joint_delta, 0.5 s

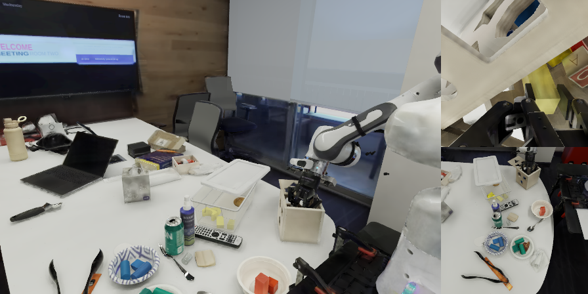R joints -93 64 50 -121 -48 136 -100, 414 -210 87, -1 42 -91, -100 2 2, 31. Camera -38 571 649, 71 -62 -33, -65 -76 2

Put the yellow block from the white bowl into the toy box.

R515511479496474545527469
